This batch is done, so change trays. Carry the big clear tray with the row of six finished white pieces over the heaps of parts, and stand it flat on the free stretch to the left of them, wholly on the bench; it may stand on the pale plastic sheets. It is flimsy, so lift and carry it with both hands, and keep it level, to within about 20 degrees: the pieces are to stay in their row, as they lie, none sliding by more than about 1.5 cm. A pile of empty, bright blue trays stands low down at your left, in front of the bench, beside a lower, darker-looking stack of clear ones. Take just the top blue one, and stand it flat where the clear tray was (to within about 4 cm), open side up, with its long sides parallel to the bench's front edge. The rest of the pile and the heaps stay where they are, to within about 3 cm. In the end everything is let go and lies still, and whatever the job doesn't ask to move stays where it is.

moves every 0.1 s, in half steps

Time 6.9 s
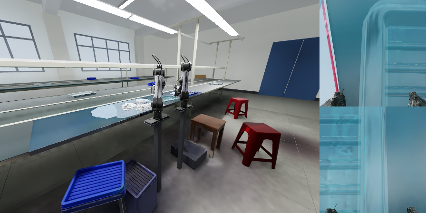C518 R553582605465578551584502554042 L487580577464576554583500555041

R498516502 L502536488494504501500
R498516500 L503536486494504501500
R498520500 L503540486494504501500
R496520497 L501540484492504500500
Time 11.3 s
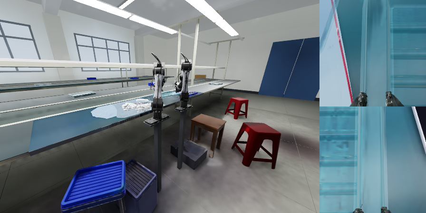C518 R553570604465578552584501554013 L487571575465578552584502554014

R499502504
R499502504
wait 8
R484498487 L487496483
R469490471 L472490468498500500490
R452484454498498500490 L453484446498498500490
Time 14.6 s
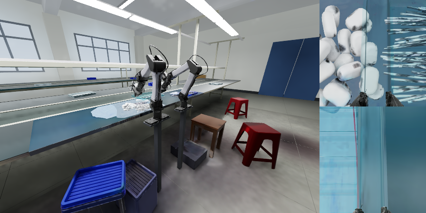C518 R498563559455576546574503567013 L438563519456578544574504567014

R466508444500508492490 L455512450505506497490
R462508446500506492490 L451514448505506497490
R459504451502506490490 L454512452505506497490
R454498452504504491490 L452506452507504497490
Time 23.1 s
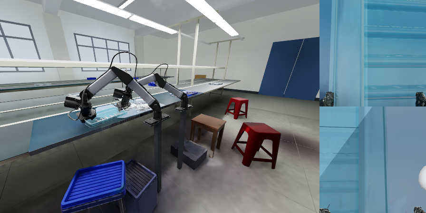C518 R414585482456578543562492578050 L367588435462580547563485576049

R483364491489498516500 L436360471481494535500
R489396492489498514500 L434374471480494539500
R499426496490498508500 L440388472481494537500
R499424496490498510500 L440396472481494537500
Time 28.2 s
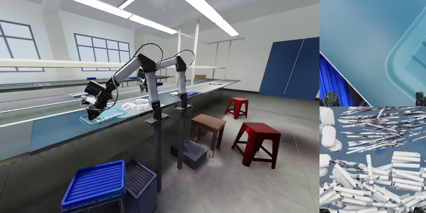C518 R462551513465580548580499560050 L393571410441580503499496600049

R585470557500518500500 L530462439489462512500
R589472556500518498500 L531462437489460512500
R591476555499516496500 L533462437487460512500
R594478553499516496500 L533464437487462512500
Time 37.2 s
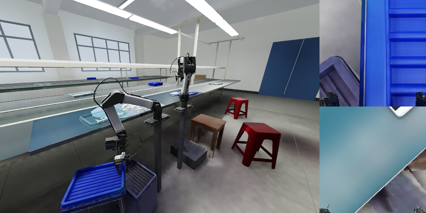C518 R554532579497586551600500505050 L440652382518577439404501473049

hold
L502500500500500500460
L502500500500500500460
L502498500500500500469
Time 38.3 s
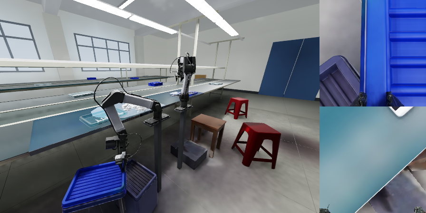C518 R554532579497586551600500505050 L441652383518578440403502474014

L484456489497498506490
L478462486495498507490
L476466485495498507490
L476466485495498507490
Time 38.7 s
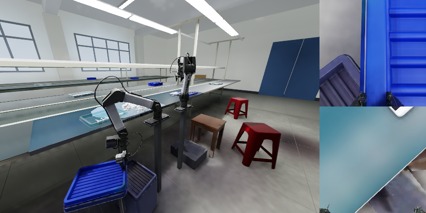C518 R554532579497586551600500505050 L442650383518578440403504475014

L476468485495498507490
L478470486495498507490
L478474486495498507490
L484482489495498507490
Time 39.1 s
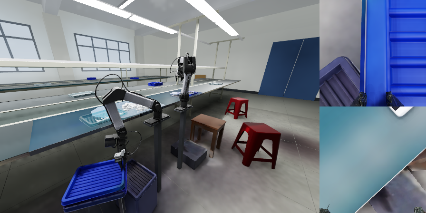C518 R554532579497586551600500505050 L440647382518578440403503475014

L489490492495498505490
L498498498
hold
L504502499
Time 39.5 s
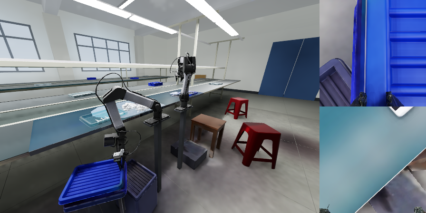C518 R554532579497586551600500505050 L439646382517578439403501475014

L504502499
L504502499
L504502499
L504502501
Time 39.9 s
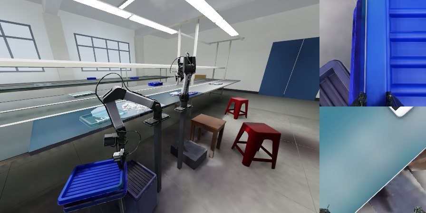C518 R554532579497586551600500505050 L439646381516577438403500474014

L504504501
L504504503
L504504503
L504504503
L504504503
L504504501
L504504503
L504504503
L504504503
L507470497
L510438492
L527398479
L534364460
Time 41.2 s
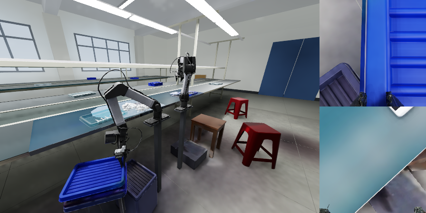C518 R554532579497586551600500505050 L443638381517577438404500473014

L546356450
L552364451502506498490
L549370467507510493490
L545372478510514492490
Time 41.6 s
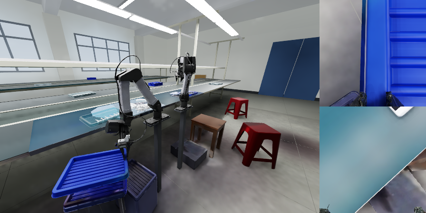C518 R554532579497586551600500505050 L452615372519575436405497469014

L533364490512516492490
L529362499512516492490
L522362512514516491490
L519364520516516489490
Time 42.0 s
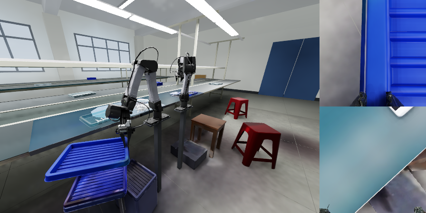C518 R554532579497586551600500505050 L456591369517574435404496472014

L504362529516522491490
L495356538514526492490
L478376563514538492490
L461398584514550491490
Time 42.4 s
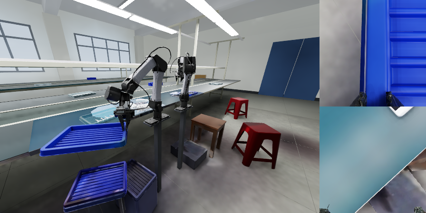C518 R554532579497586551600500505050 L454569372511574433402497481014

L448438598514558491490
L449462596512556492490
L459474572509544496490
L456482567507544497490
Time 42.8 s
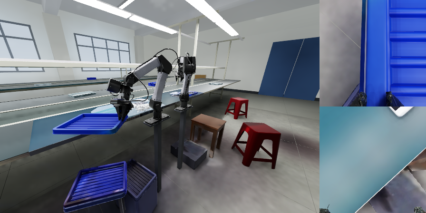C518 R554532579497586551600500505050 L446564385498576435400502506014

L452486570506546499490
L453488564506542503490
L454492570506544503490
L457496575506546501490
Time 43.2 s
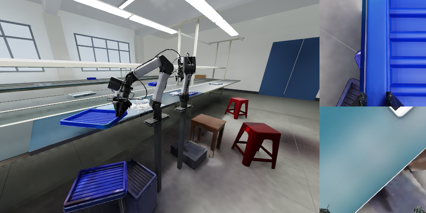C518 R554532579497586551600500505050 L439563394486576437403503525014

L462496570506542501490
L463494576506544503490
L464494581506544503490
L469494575504542503490
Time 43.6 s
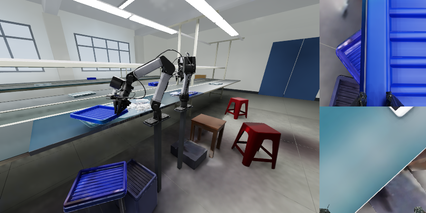C518 R554532579497586551600500505050 L433563405474576441410503544014

L472494580506542503490
L478494583506544501490
L478494581506542501490
L483496586506542501490
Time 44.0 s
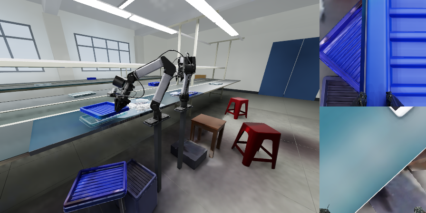C518 R554532579497586551600500505050 L429562415464576447419503559014

L491498590504542501490
L495498589504542501490
L501494590506540501490
L505494591506538501490
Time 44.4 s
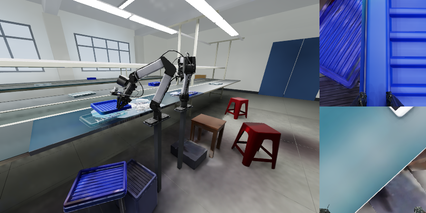C518 R554532579497586551600500505050 L427562430453577456434503575014

L509494591504538501490
L515496591504536501490
L520496587504532501490
L522494584504530501490
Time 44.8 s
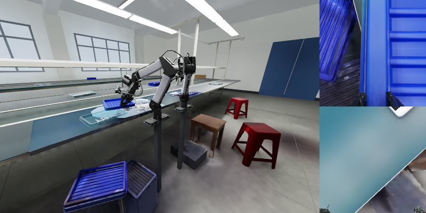C518 R554532579497586551600500505050 L428563446446577467452504588014

L527494583504528501490
L527492581504526501490
L527492581504524503490
L529490581504522503490
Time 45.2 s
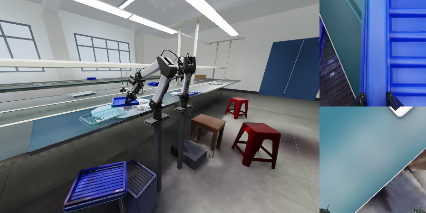C518 R554532579497586551600500505050 L432563460441577477468504595014

L529490583504522503490
L527486583506522501490
L526482585506522503490
L526480587507522504490
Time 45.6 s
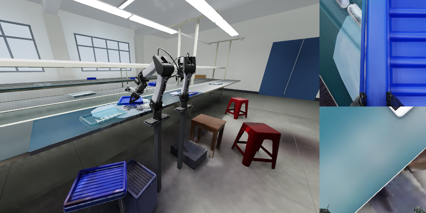C518 R554532579497586551600500505050 L438564473439578486483504598014

L530482587506522503490
L533482584506520503490
L533482584506520501490
L535484582506520501490
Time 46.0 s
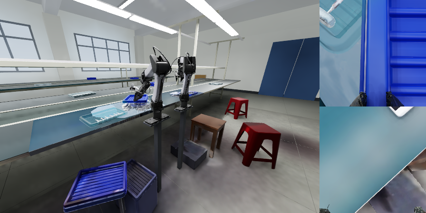C518 R554532579497586551600500505050 L443564487437578495497503600014

L537484583506522501490
L539484583506522501490
L539484583506522501490
L540484585506522501490
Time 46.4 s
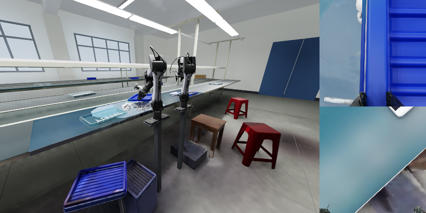C518 R554532579497586551600500505050 L450565499437578503510504599014

L542484588506522501490
L542484588506522501490
L544484590508522502490
L544484590508520502490
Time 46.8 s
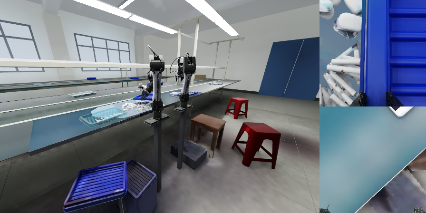C518 R554532579497586551600500505050 L457566511438578510523506597014

L545484592510522502490
L547484593510522500490
L549484593510522500490
L551484594508522500490
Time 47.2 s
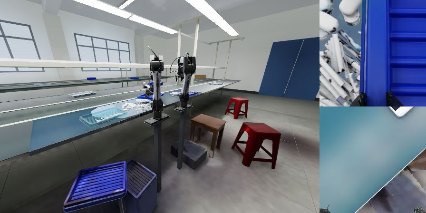C518 R554532579497586551600500505050 L465566523440578518533505594014

L553484594506524499490
L555486592506526499490
L556486590506528499490
L558488591504528499490
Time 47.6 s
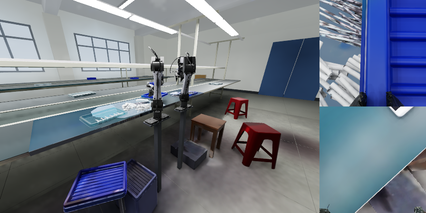C518 R554532579497586551600500505050 L471566534441577524542504591014

L559488593504530499490
L559490595505530497490
L561492593503530496490
L563494594503530494490
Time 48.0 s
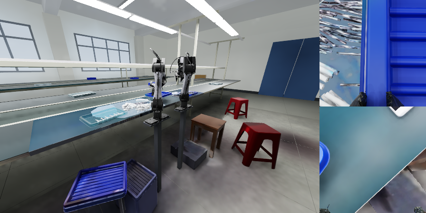C518 R554532579497586551600500505050 L480566548444576531553504585014

L567494595503532494490
L566510588503532494490
L565522584503530494490
L562532579501528494490
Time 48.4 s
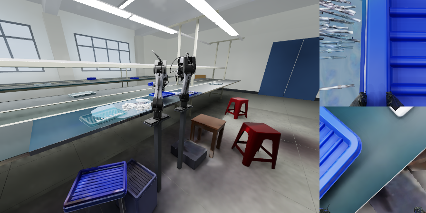C518 R554532579497586551600500505050 L486569558447576537561504579014

L550544565503524494490
L541546551505520493490
L532542537505516493490
L527540528505512493490
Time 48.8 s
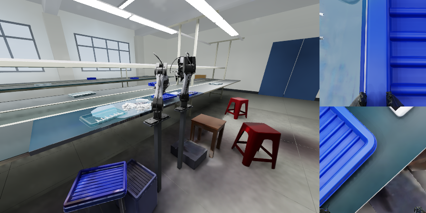C518 R554532579497586551600500505050 L490576564450577540566504575014

L527542520501512494490
L526534515501512494490
L524530515501510494490
L522526512501510494490
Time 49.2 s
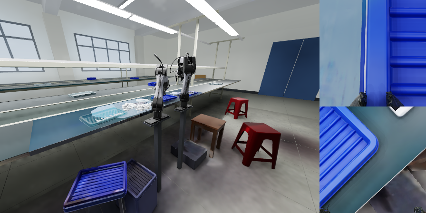C518 R554532579497586551600500505050 L491581566450576541567504574014

L520526512501510494490
L520530510499510494490
L521530508499510496490
L521530508499510496490
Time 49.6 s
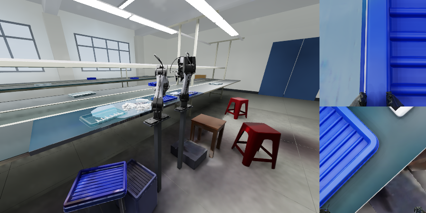C518 R554532579497586551600500505050 L491583566450576542567503574014

L521526508499510496490
L519518508499510496490
L519516508499510496490
L517514505497510495490
